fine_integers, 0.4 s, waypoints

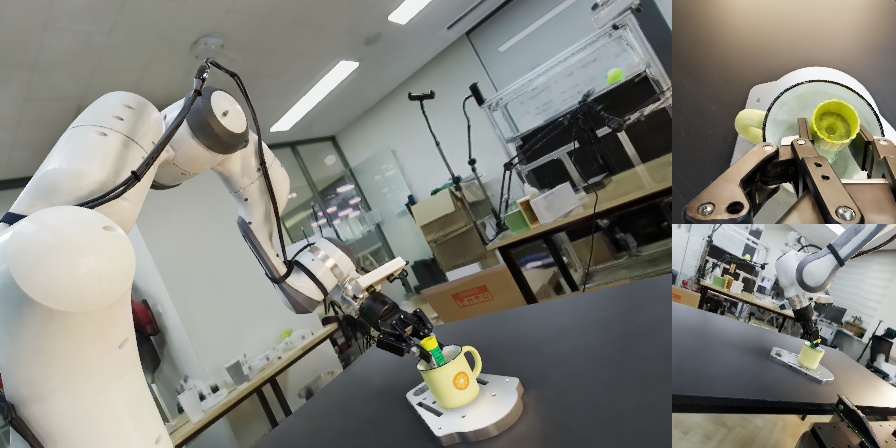R 541 42 120, -12 -70 -70, -99 15 2, 29. Camera -60 -474 378, 71 70 6, 65 -62 -44
54064,4152,11981,16109,-18492,6442,2920

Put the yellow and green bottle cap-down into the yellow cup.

54153,4261,12665,16040,-18609,6660,5976
